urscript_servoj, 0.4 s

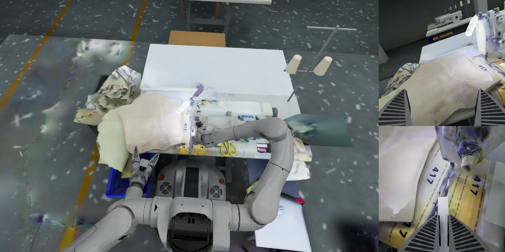R joints 28 -26 -136 -117 142 -1 -41, 532 -7 52, 46 18 -87, 37 -93 0, 14. L joints 168 45 -24 -166 -26 20 35, 364 261 177, 93 0 -36, -11 -95 -30, 118. Camera -124 14 1257, 52 2 -85, 6 -100 2
servoj([0.4866, -0.4573, -2.3776, -2.0460, 2.4807, -0.0162, -0.7235]) # right
rq_move(226) # right
servoj([2.9357, 0.7860, -0.4174, -2.8960, -0.4575, 0.3452, 0.6137]) # left
rq_move(3) # left

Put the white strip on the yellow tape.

servoj([0.4492, -0.5469, -2.4230, -2.0671, 2.3674, -0.0132, -0.6995]) # right
rq_move(232) # right
